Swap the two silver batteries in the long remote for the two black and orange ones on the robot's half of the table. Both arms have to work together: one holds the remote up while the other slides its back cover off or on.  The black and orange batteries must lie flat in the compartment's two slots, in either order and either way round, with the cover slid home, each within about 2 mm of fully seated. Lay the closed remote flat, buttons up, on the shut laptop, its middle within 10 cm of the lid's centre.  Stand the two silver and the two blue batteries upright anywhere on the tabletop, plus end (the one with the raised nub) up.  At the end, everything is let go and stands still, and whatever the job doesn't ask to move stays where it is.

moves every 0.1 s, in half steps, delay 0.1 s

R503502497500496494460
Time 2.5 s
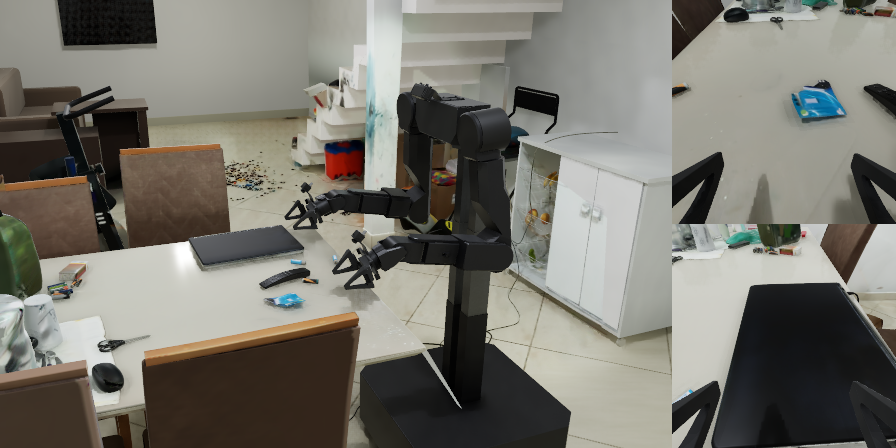C520 R459681746412535469467500594099e569679798 L499685642413540472469499595099e617679670

R510502491500490487460 L500496500
R516498484502480475460 L500496500
R520492480504472465480
R519478475503468461500
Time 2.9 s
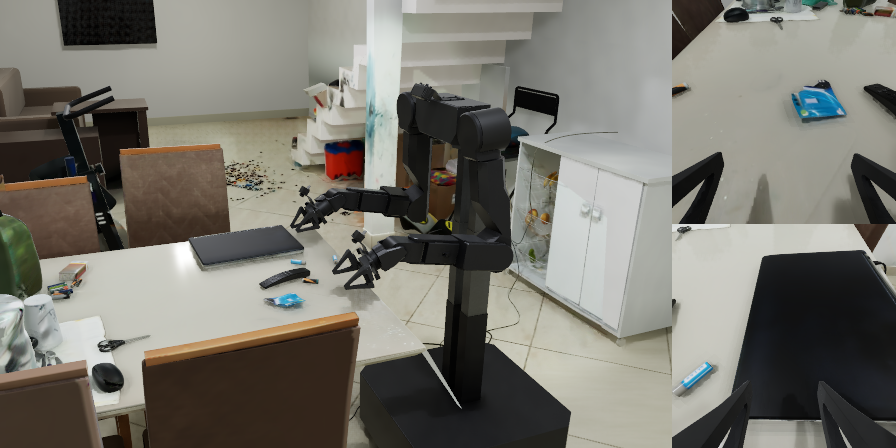C520 R464686744424552461458507590047e566678800 L499685642413540472469499595099e617679670

R521476471503464456500
R523480470503460455500
R523488470507458451500
R527498467513452458500
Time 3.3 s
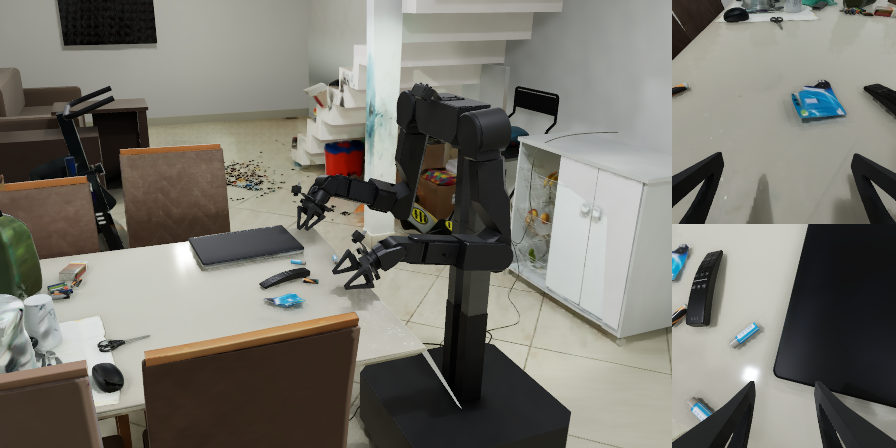C520 R471684738461574445441525576045e553675805 L499685642413540472469499595099e617679670

R527504465516450467500e397456533
R535510466521444476500e394444543
R537514473528438487500
R538510465527438490500
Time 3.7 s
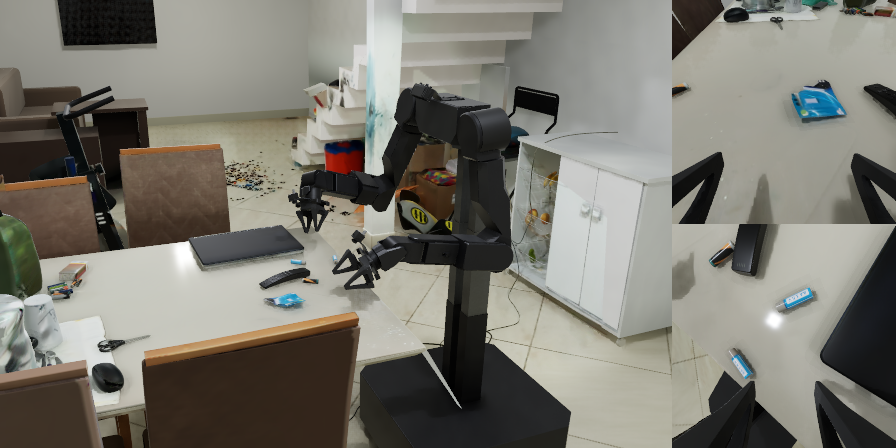C520 R480684731501585447423534553045e533666810 L499685642413540472469499595099e617679670

R539512469532438494500e357390519
R531512477541444504500e357380496
R529512478548450513500
R533508473551452518500
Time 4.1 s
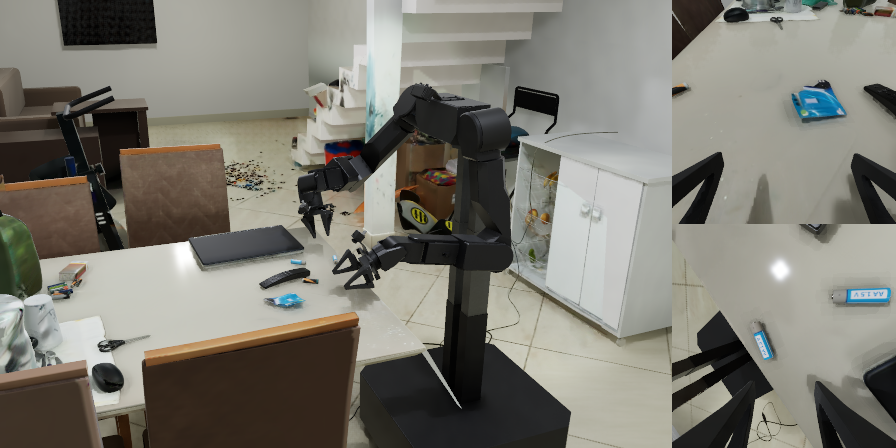C520 R487686725520594473408528526045e507646811 L499685642413540472469499595099e617679670

R534506476552454521500e380364402
R533502473553452525500
R535502468554450528500
R539510469544458520500e451396338
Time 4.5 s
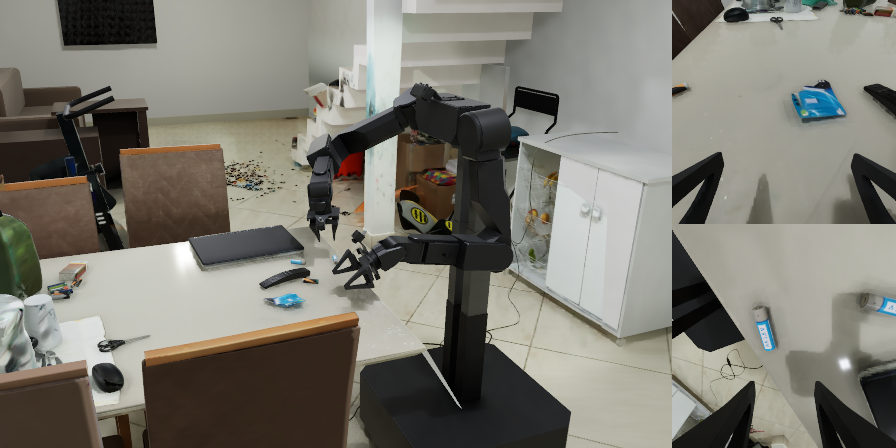C520 R493687721509599513401509506045e486622793 L499685642413540472469499595099e617679670

R524516479534466516500e478426365
R506522494520482509500
R496528499511492506500
R496520499e499478466
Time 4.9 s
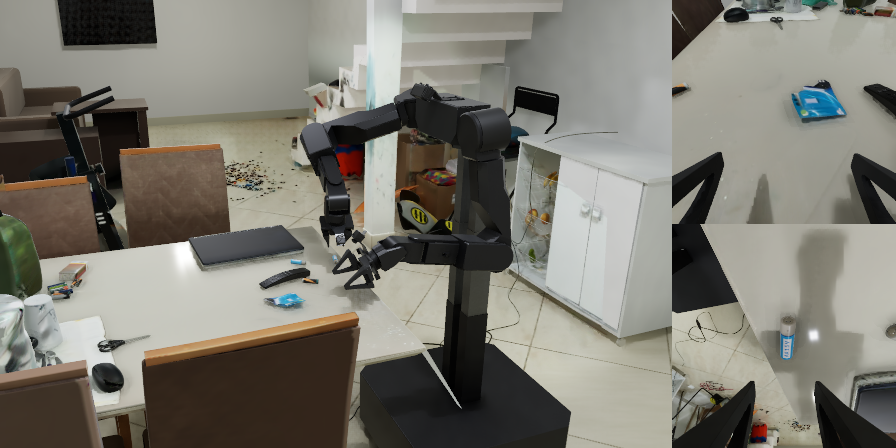C520 R498690718497594533401501488045e481609770 L499685642413540472469499595099e617679670

R501518498e499470461
R494502498504496506500
R492494493
R498496495
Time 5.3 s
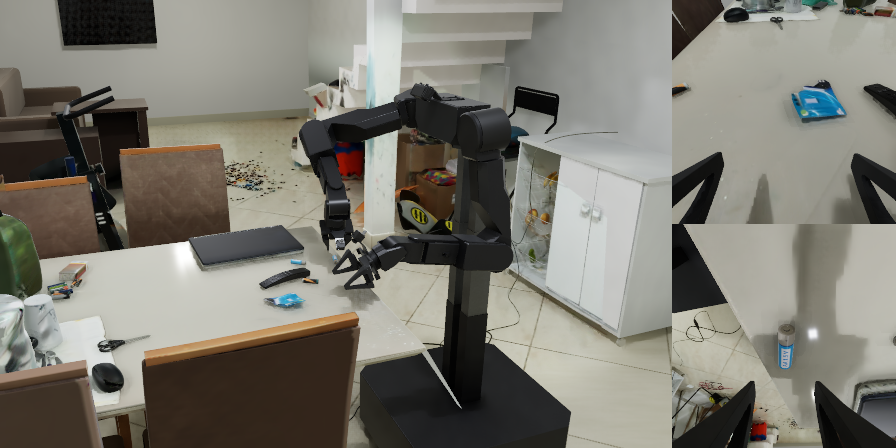C520 R498693718496594534401501488045e481607766 L499685642413540472469499595099e617679670

R499498496
R499498496
R499498496
R498496495
R497498497
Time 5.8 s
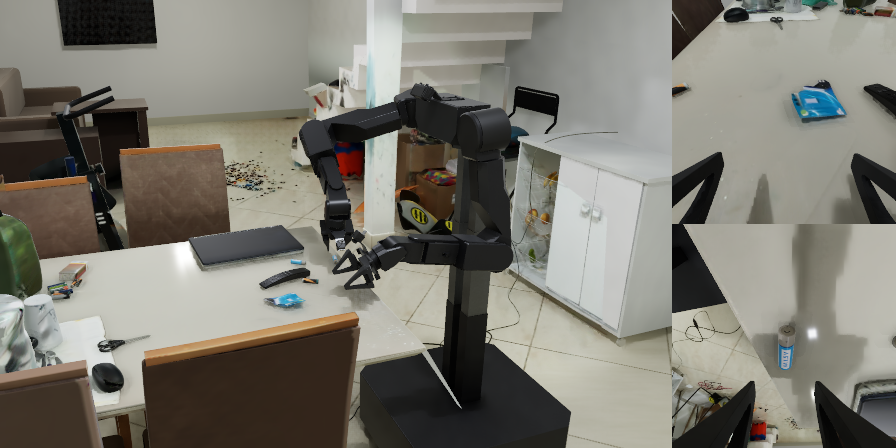C520 R498693717496594534401500487045e481606766 L499685642413540472469499595099e617679670

hold
hold
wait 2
R500508500
R501516498
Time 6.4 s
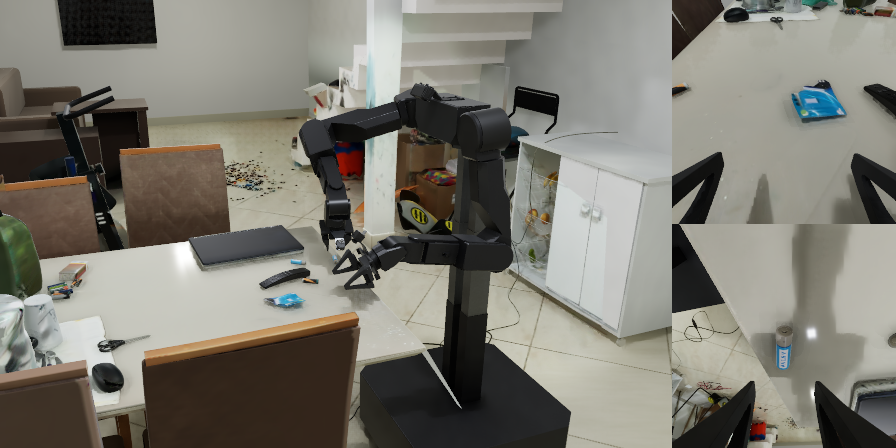C520 R497693717495594534401500487045e481606765 L499685642413540472469499595099e617679670

R503532497500504500500e504500476
R507546498e506510470
R503544503503502499500
R497540501
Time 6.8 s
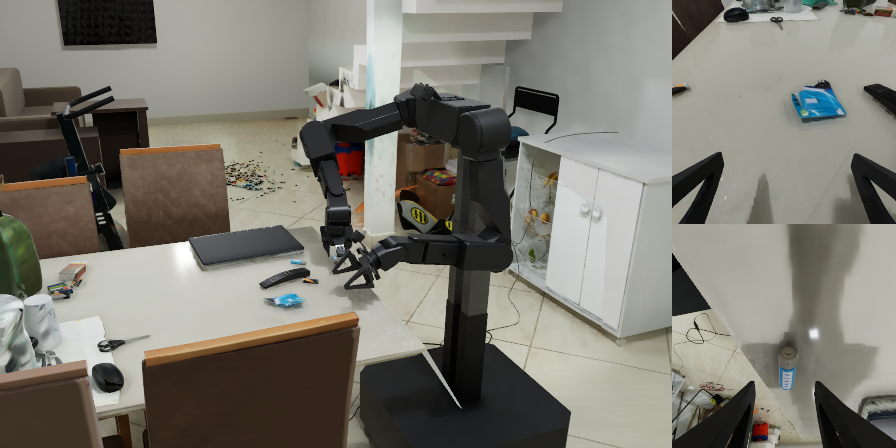C520 R498698716496594534401500489045e481607761 L499685642413540472469499595099e617679670

R503534503
R513530505
R514518503
R512514502
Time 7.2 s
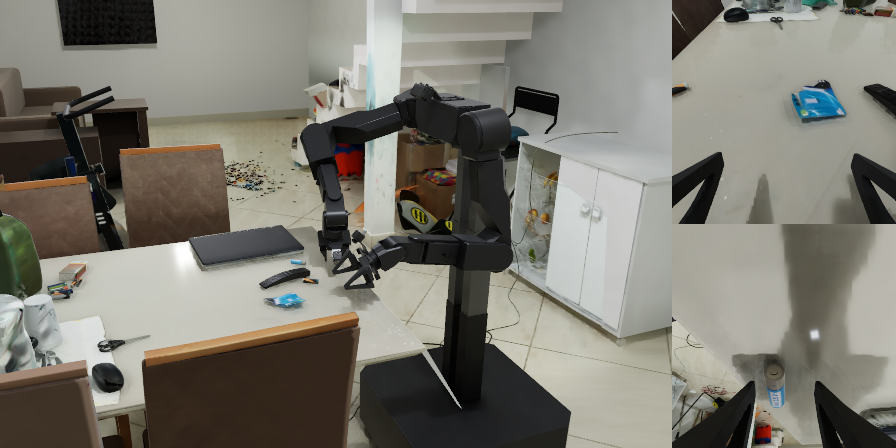C520 R496702716496594534400499491045e482609761 L499685642413540472469499595099e617679670

R511512504
R513512505
R513512505
R511512504
R511510504501500498460
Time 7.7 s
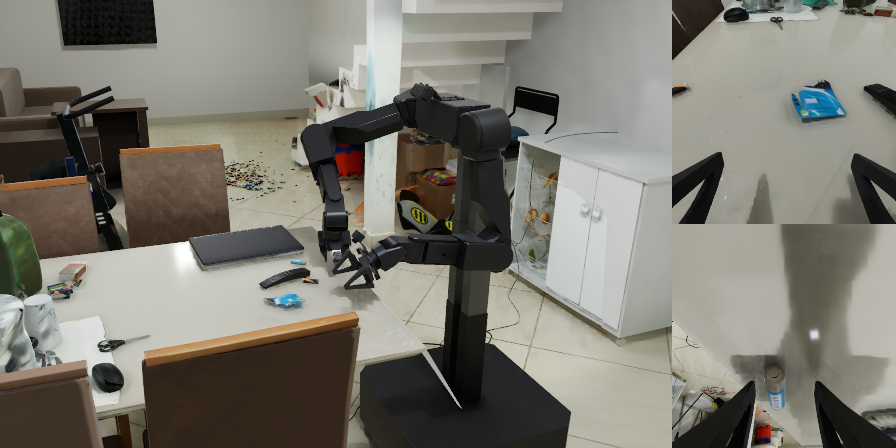C520 R497702716496594534400500490045e482609760 L499685642413540472469499595099e617679670

R506506502500500500460
R502502501500500500469
R502502501500500500488
R502500501500500500488
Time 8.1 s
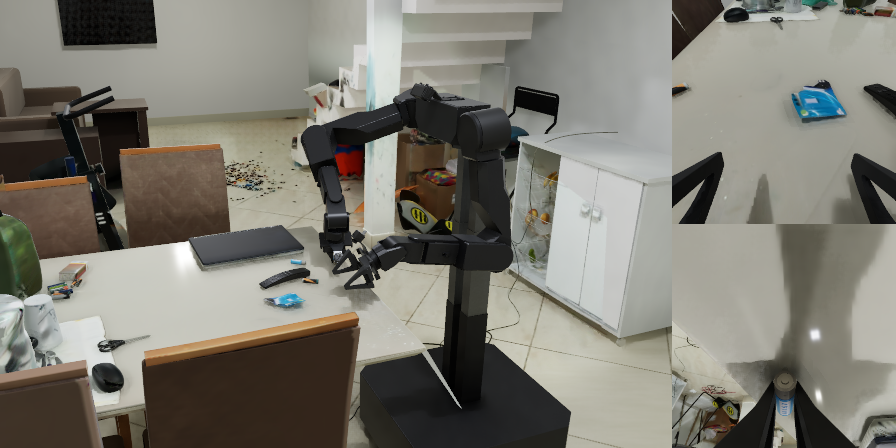C520 R497703716497594534400500490013e482610761 L499685642413540472469499595099e617679670

R502500501500500500488
R502492501
R500484500
R501470492490498499490
R497454484481500500490
R492442469461502497490
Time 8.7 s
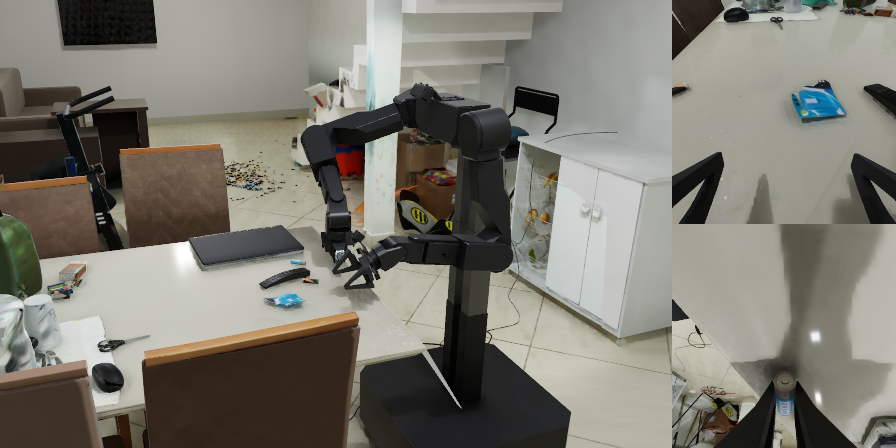C520 R500702716498595531401501489013e482610762 L499685642413540472469499595099e617679670

R482432455446502498490
R483434453437502497490e488476587
R491444448434500496490
R492454451432502495490
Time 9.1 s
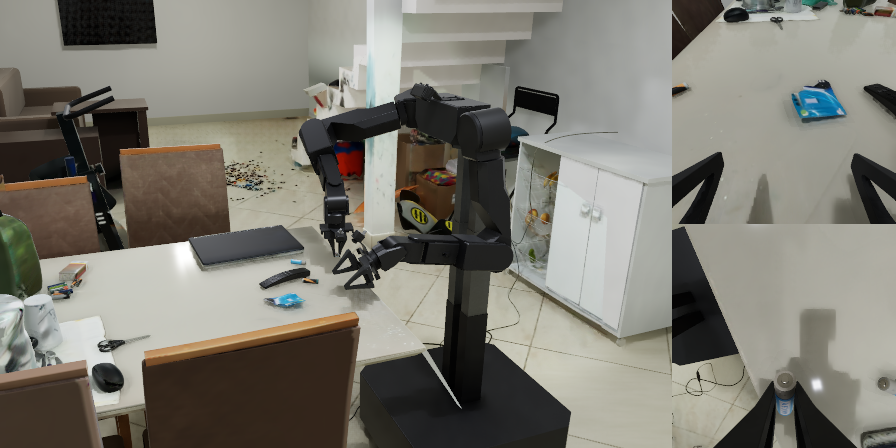C520 R499694706501600493401500490013e480607775 L499685642413540472469499595099e617679670

R496464452432502493490
R505484462438502491490
R503490463441502492490e523560561
R496496458439504493490e529568551
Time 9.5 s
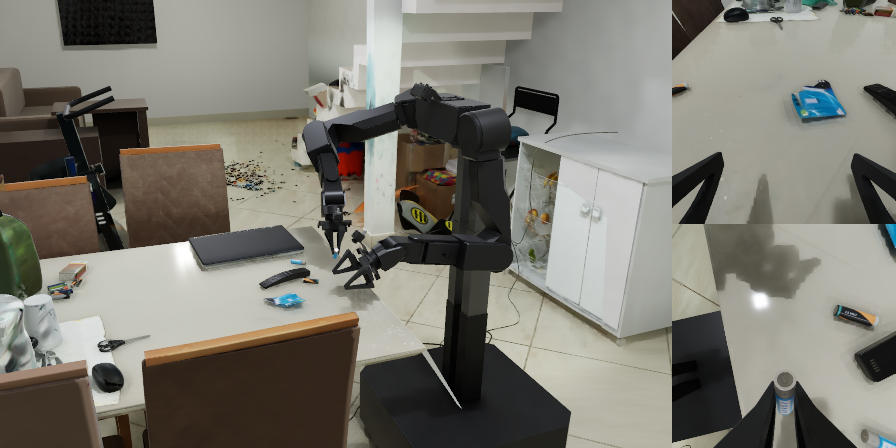C520 R499688695505584446401499489013e482613788 L499685642413540472469499595099e617679670

R488504457436506490490
R480520465443506493490
R472528467446508496490
R475538474462508495490
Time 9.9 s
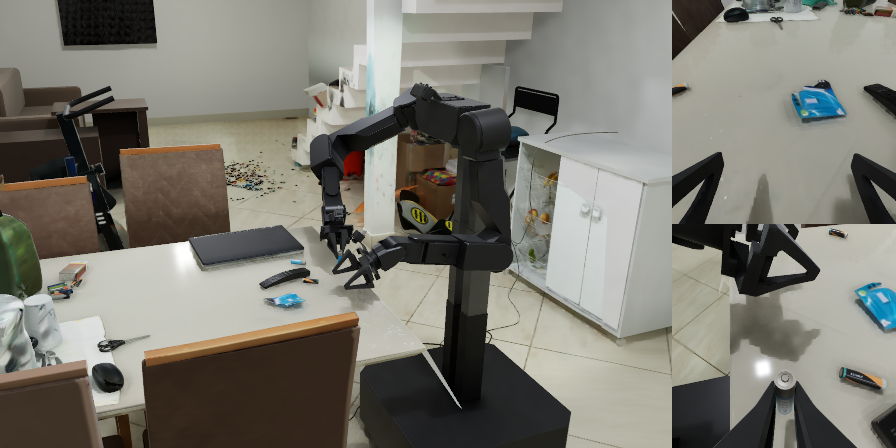C520 R501688685510550414401499488013e487626793 L499685642413540472469499595099e617679670

R482546479476506496490
R486534485487504500490e518538485
R481530493e513526492
R484516498
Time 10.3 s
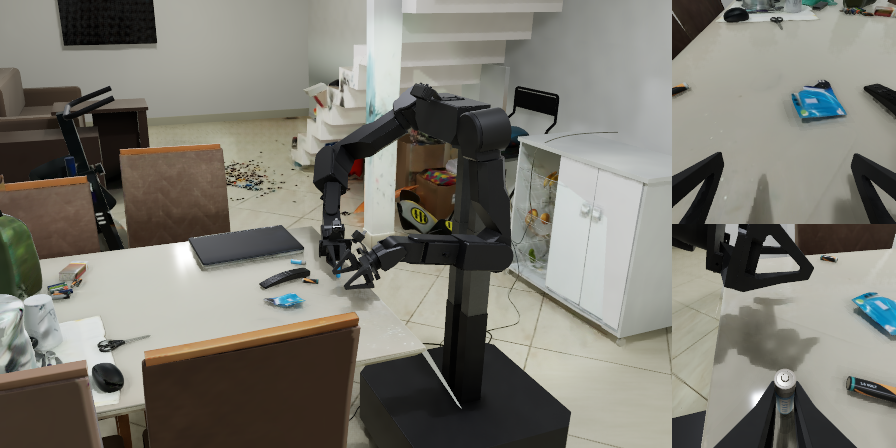C520 R500696682509535407400500490013e491635791 L499685642413540472469499595099e617679670

R486506497
R489500496
R490500499
R490500499
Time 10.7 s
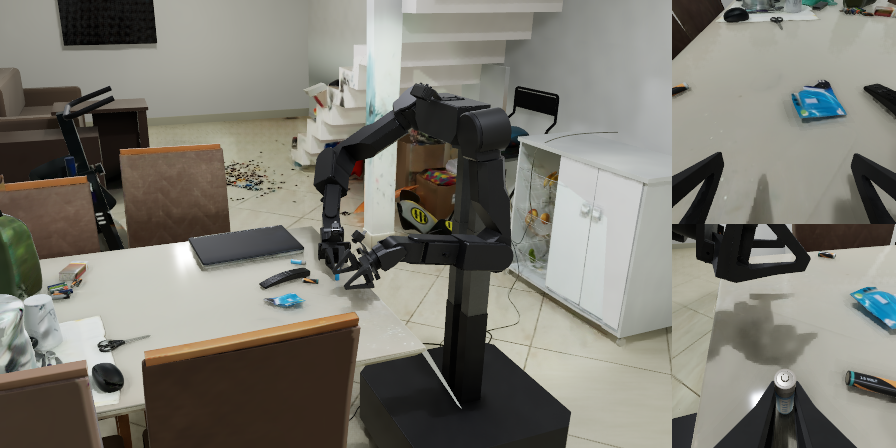C520 R499697682508535407400500491013e492636791 L499685642413540472469499595099e617679670

R490500499
R492500499
hold
hold
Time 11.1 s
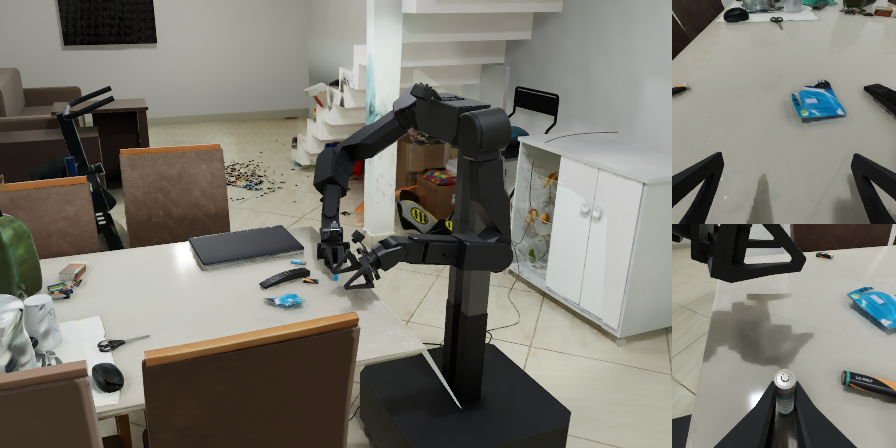C520 R498697682508535406400500492013e492636791 L499685642413540472469499595099e617679670

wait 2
R500498500500500500518
R500498500500500500518
R500500500498500499516
hold
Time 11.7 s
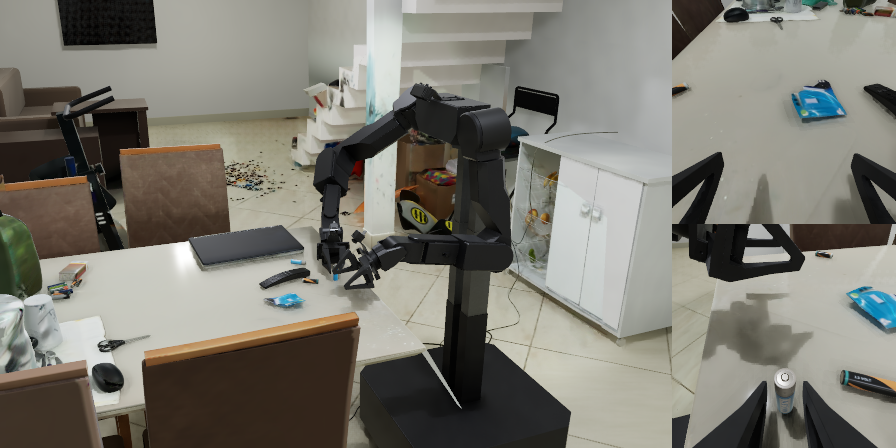C520 R498697682508535407400500492028e492636791 L499685642413540472469499595099e617679670

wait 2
R503498499
R502494505
R502490511
R496480528501498503500
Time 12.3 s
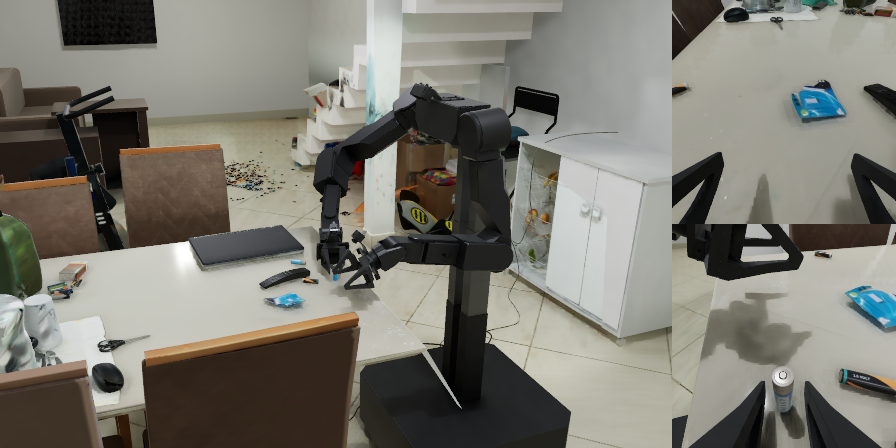C520 R498697682507535406400500492029e492636792 L499685642413540472469499595099e617679670

R494470547503498503500
R479468554512492513517
R470466549520484520517
R456464535531472532510
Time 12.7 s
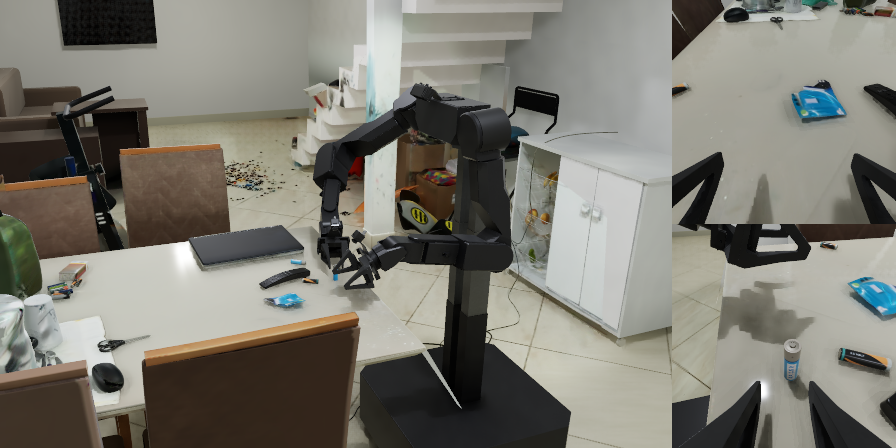C520 R498696690510541410401498488040e491632797 L499685642413540472469499595099e617679670

R452476534542466543500
R448482533544466543500e463416478
R452482528543464541500e468424470
R453486524543466541500
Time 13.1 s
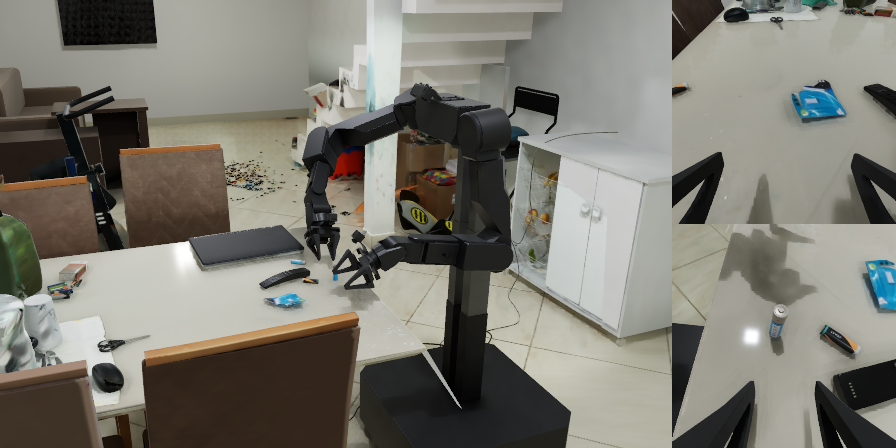C520 R490693698516570430410481461045e484617795 L499685642413540472469499595099e617679670

R451486519545466541500
R445484523546464544500
R439486527549462547500
R442488526548464545500
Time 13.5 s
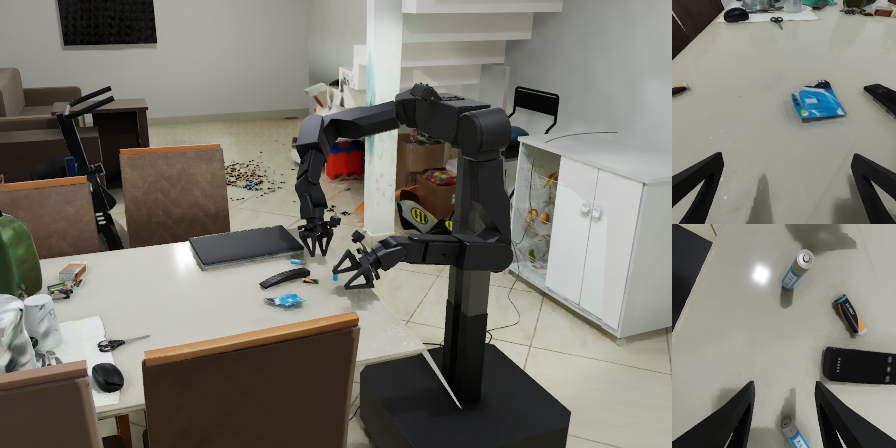C520 R483693704507592461431476432045e480604784 L499685642413540472469499595099e617679670

R445486523547466542500
R446488527547466542500e499462430
R443488529548464545500e504474434
R452494521539474535500
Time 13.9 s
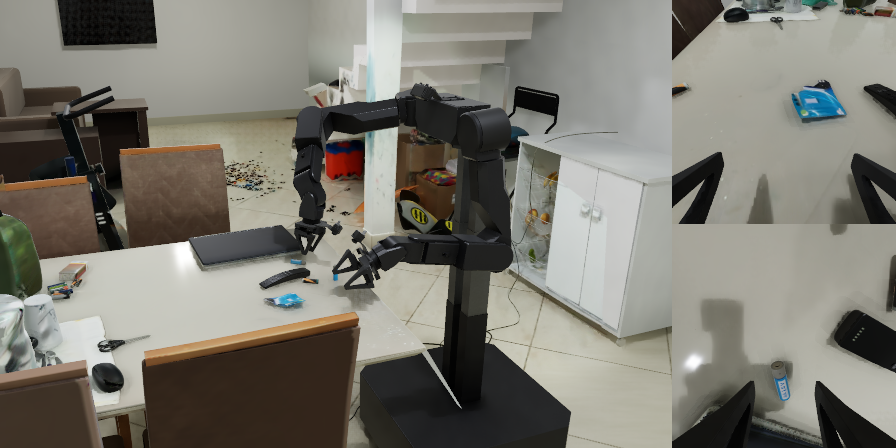C520 R475693710485599494458488410045e479596770 L499685642413540472469499595099e617679670

R461498514530478530500
R467504509517488519500e503512480
R476512508509494510500e503524499
R489518500
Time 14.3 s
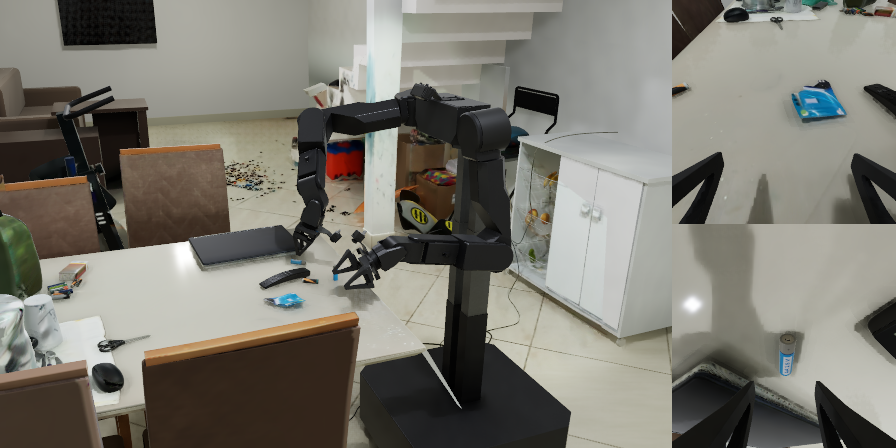C520 R469693712468594508474499404045e480596761 L499685642413540472469499595099e617679670

R499520508
R495508507
R494500504
R496500505
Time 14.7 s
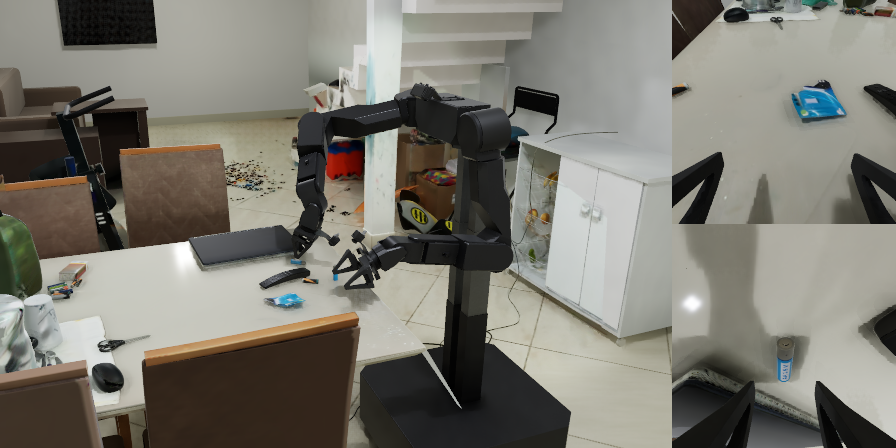C520 R468696712467594509473500404045e480599762 L499685642413540472469499595099e617679670

R496500505
R497500503
R497500503
R497500503
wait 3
R500506500500502500500
R500512500
R503522499500504500500
R510534497
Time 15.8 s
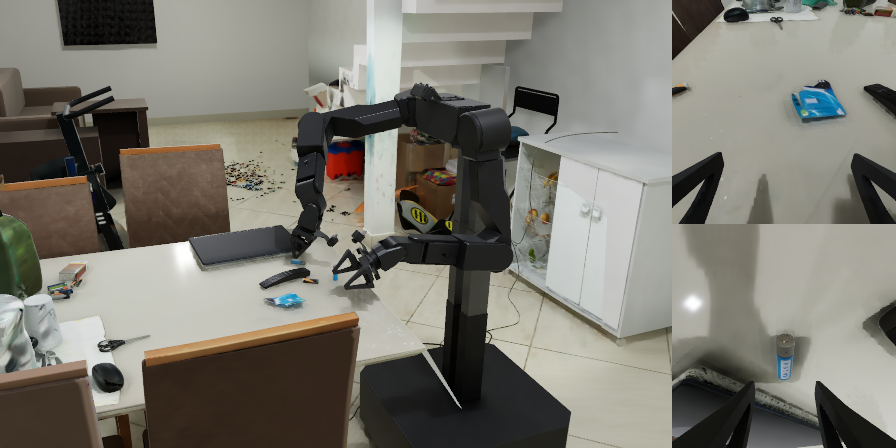C520 R467697713467594509471499404045e480600761 L499685642413540472469499595099e617679670

R514538496e506542500
R510534497e506540500
R511524493
R502510494
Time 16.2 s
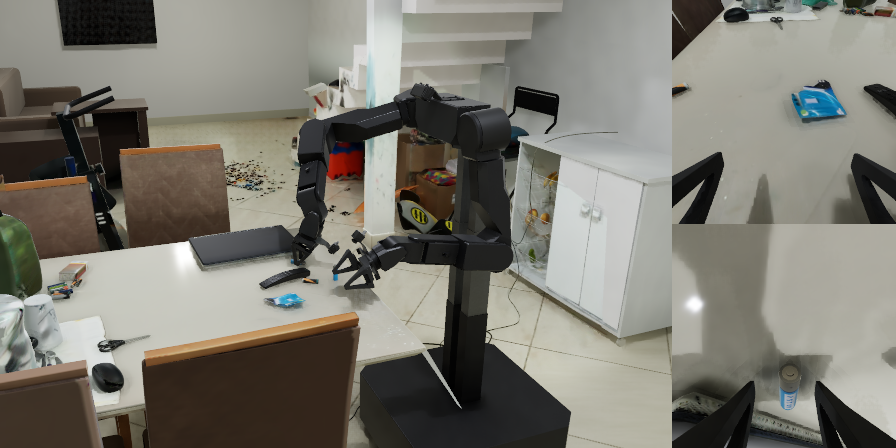C520 R468703714467594511471501404045e481605761 L499685642413540472469499595099e617679670

R503504492
R503504492
R503504492
R503504492
R507504492
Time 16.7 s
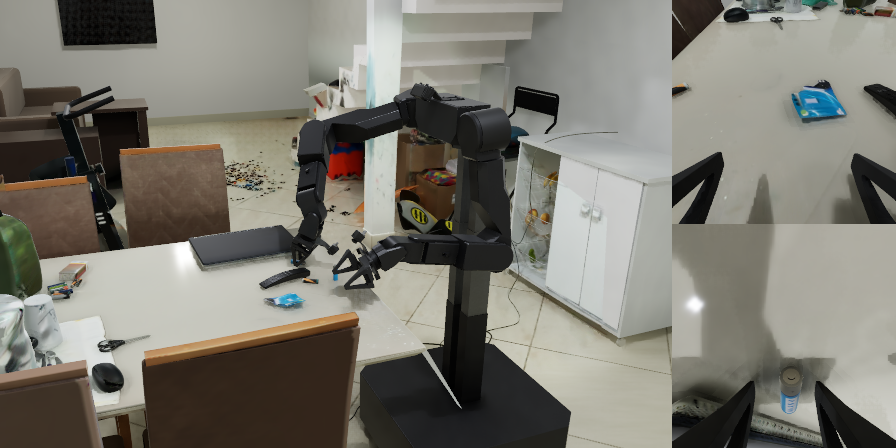C520 R468703714467594511470501404045e481606761 L499685642413540472469499595099e617679670

R506504494
R506504494498500499460
R506504496498500499460
R506504502501500498468
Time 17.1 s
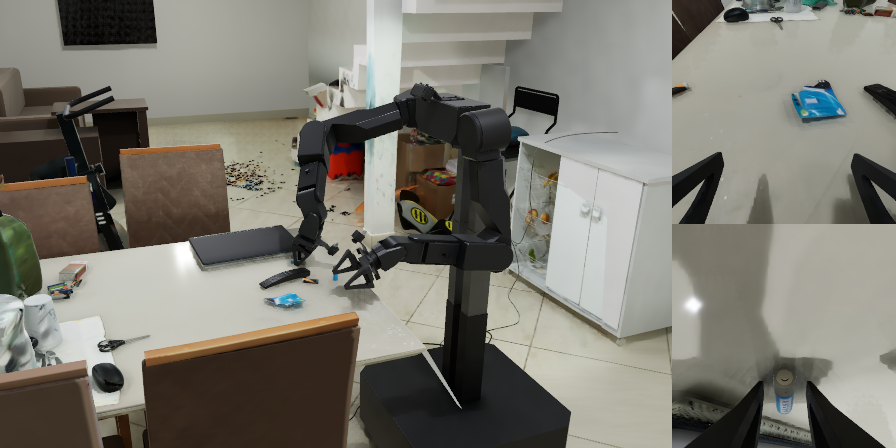C520 R468703713467594510470500404022e481606761 L499685642413540472469499595099e617679670

R504502501501502498488
R503502503503500499488
R503502503500500500488
R503494503
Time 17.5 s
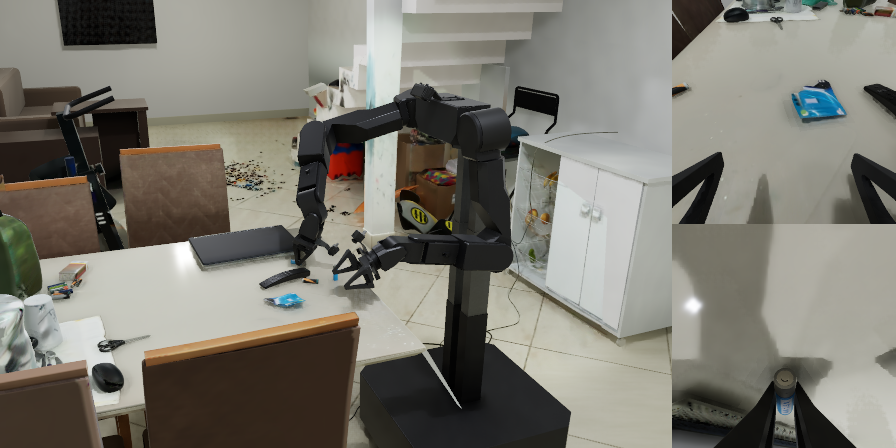C520 R468703712467594510470500405013e481606761 L499685642413540472469499595099e617679670

R503486503
R505470504491508495490
R502454505484514492490
R494444511470524489490
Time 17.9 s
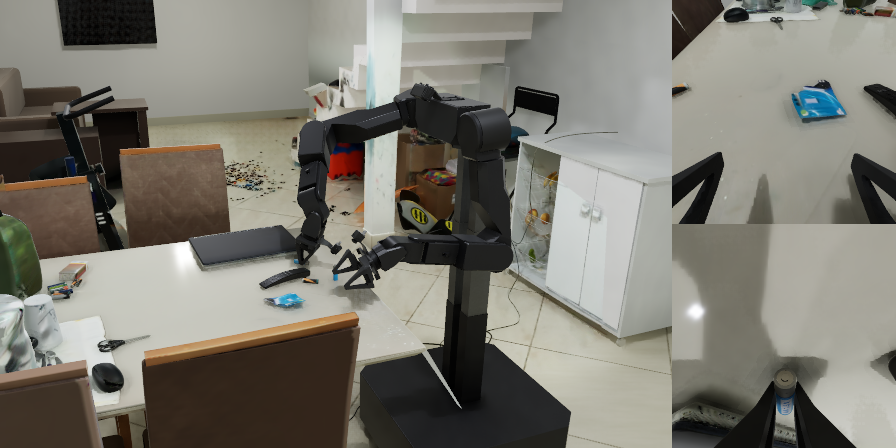C520 R471702712471595508467498406013e481606764 L499685642413540472469499595099e617679670

R494442511460534488490
R497442514452540485490e500504632
R507450515449540482490e511518636
R521468518449540476490
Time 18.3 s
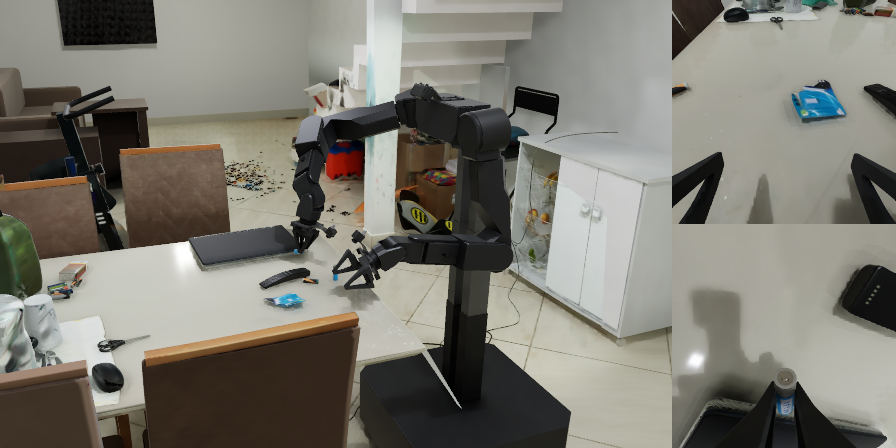C520 R471693713480597486444477421013e480606784 L499685642413540472469499595099e617679670

R524472521451538476490
R517472517448540479490
R515474518448540479490
R520482520449542476490
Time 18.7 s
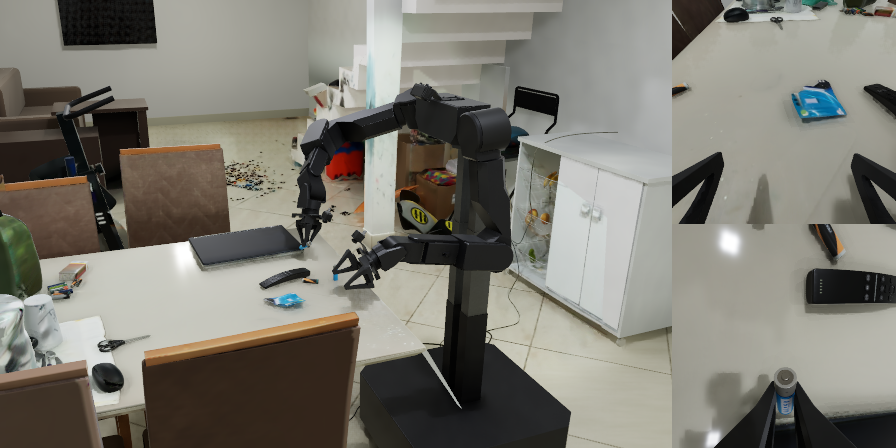C520 R474690716487588455420464453013e486613806 L499685642413540472469499595099e617679670

R520482520449544478490
R519486519449542478490
R520490522450540478490e564550570
R514496520452540479490e565554557
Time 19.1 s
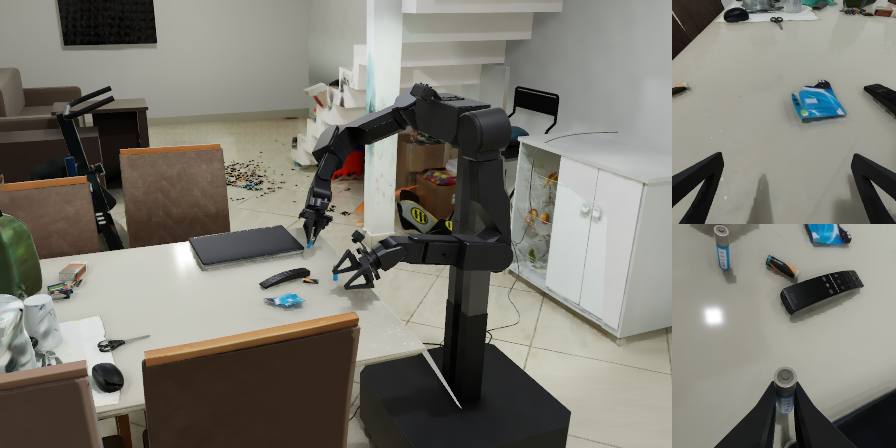C520 R478688718482569430405469494013e497623821 L499685642413540472469499595099e617679670

R517498519450540478490
R512506519454538480490
R512510521456538480490
R505518517469530485490
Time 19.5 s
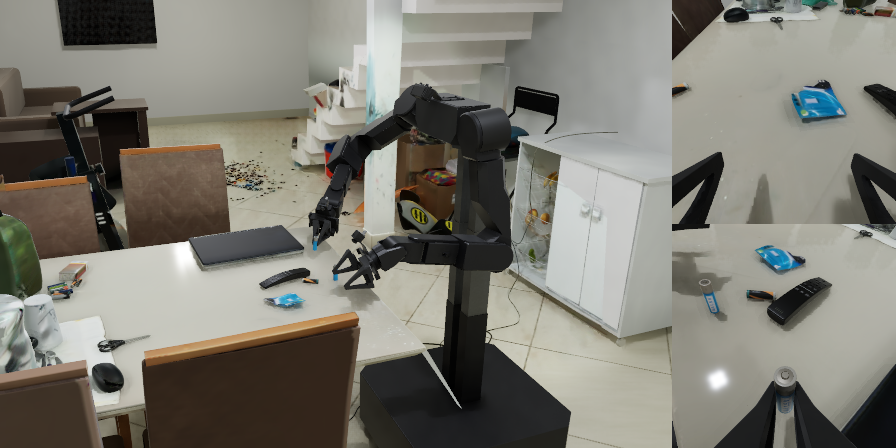C520 R482690721468544416405488530013e509634829 L499685642413540472469499595099e617679670

R503526510478520490490
R494522500486510497490
R489530500496506499490
R486518504
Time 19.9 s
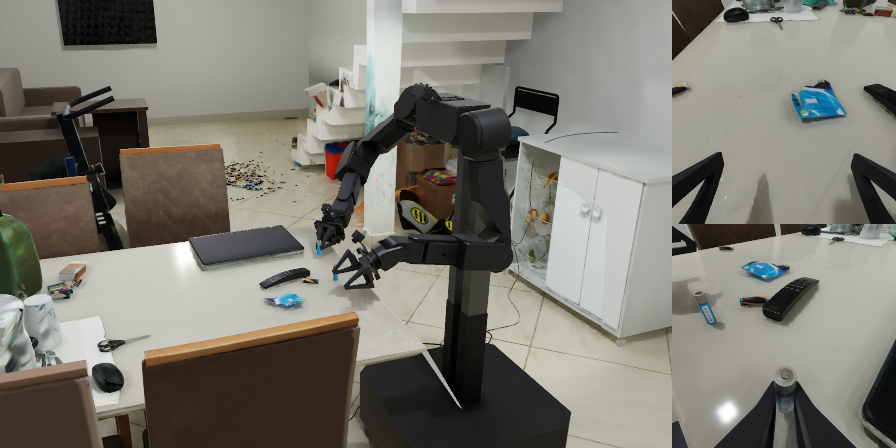C520 R484695723461534415409500541013e515640830 L499685642413540472469499595099e617679670

R489510500
R492500499
R492498497
R494496498
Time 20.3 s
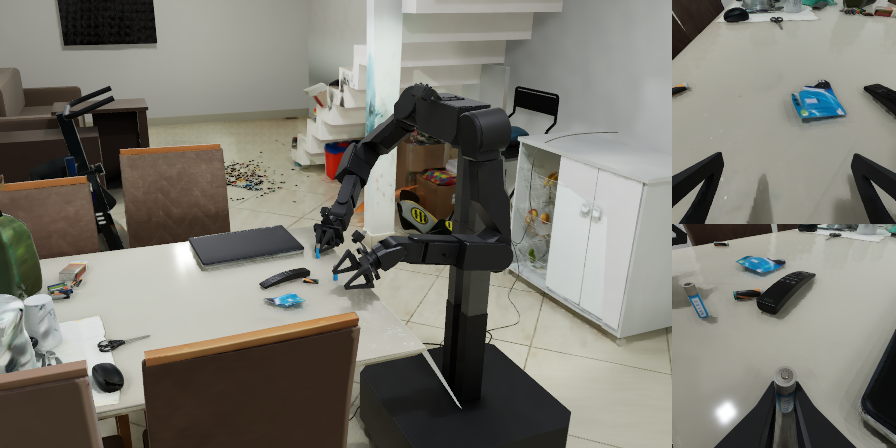C520 R483698723460535415409500543013e515641829 L499685642413540472469499595099e617679670

R494496498
R494496498
R495496496
R494496498
R494496498
R494496498
R494496498
R496496499
R496496499
R496498499
R496496499
R496496499
R498496499
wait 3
R500498500500500500519
R500500500500500500519
R500500500500500500516
hold
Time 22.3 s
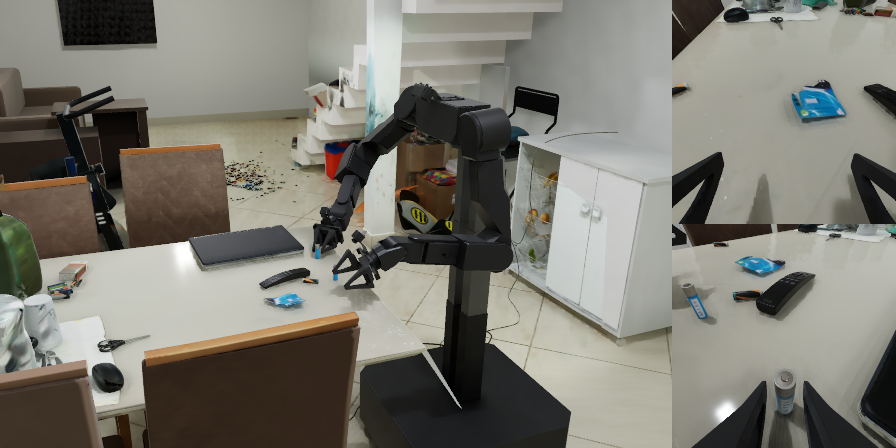C520 R483697723460534415409500542028e515641829 L499685642413540472469499595099e617679670

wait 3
R502496505
R505492510
R511482523
R515474535
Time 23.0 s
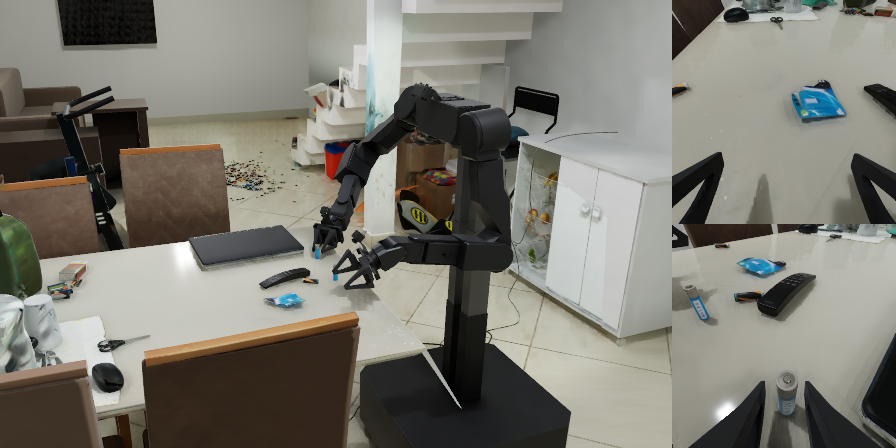C520 R483696723460534415409500542029e515641830 L499685642413540472469499595099e617679670

R504466518503508499534
R495460490503514497534
R483452435499518496521
R470448394498524495500
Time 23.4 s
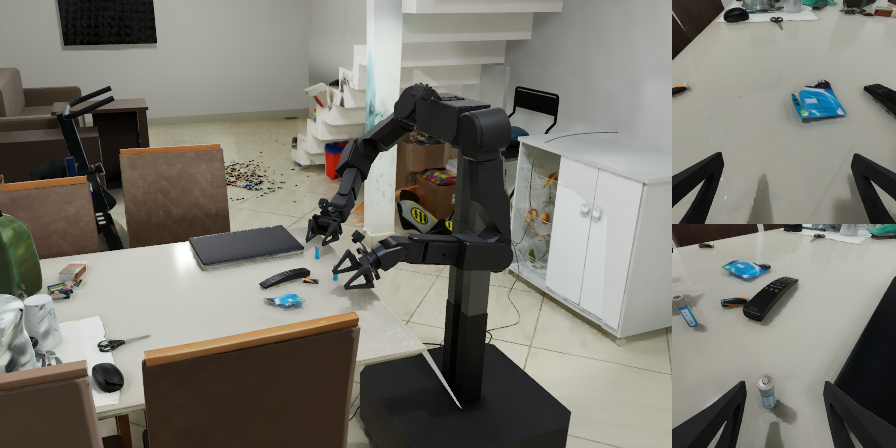C520 R480691726453539421414498550060e515639830 L499685642413540472469499595099e617679670

R454448361494528498500
R445454357496528501500
R440486364498530499500e482564341
R432514376504532499500e492552336
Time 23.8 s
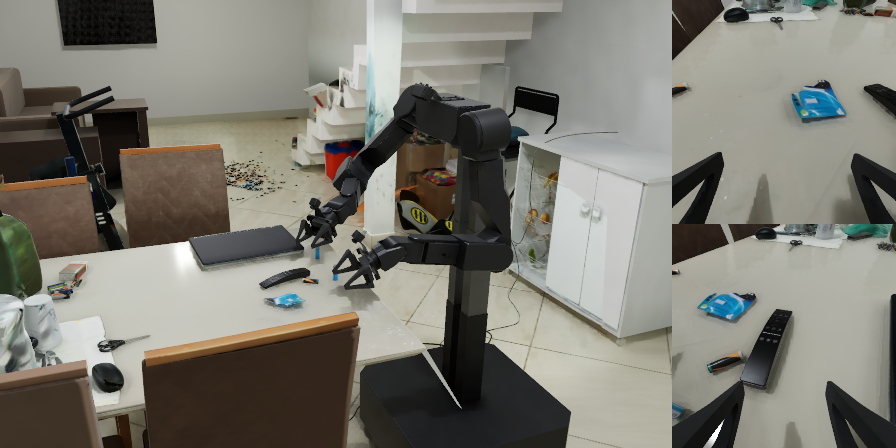C520 R471683701439539431425501567062e510651808 L499685642413540472469499595099e617679670

R442538405506530496500
R450542427505524498500
R463544468504516499500
R474544495506510500500
